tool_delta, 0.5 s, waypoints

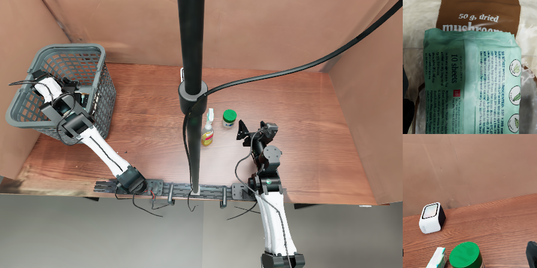R 219 671 394, -13 0 99, 95 29 12, 99. L -605 798 571, -5 94 33, 100 5 2, 99. Camera 880, 1 89 45, 100 -2 0

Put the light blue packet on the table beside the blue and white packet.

R500500500500500500501 L497501507500499500501
